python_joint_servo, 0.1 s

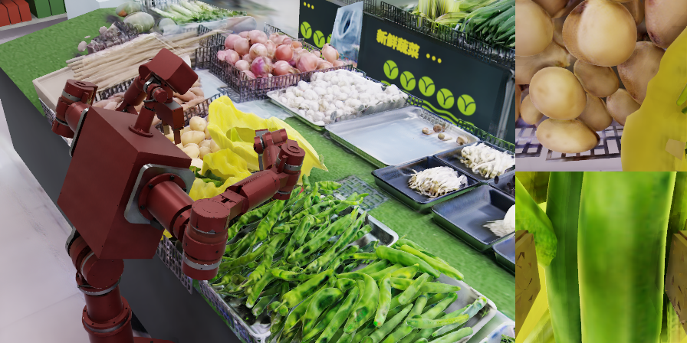R joints 15 111 6 -37 58 36 99, 579 152 147, 55 56 -62, -29 -57 -77, 45. L joints -1 65 -58 -113 -77 139 -67, 339 406 186, 2 -1 -100, -2 -100 1, 74. Camera -503 -1267 1295, 49 67 -56, 81 -59 0
right.servo_j([0.259, 1.930, 0.101, -0.649, 1.013, 0.626, 1.726])
right.gripper.move(0.045)
left.servo_j([-0.014, 1.138, -1.015, -1.972, -1.338, 2.420, -1.172])
left.gripper.move(0.074)

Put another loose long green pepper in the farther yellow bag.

right.servo_j([0.252, 1.919, 0.119, -0.654, 1.022, 0.636, 1.698])
right.gripper.move(0.044)
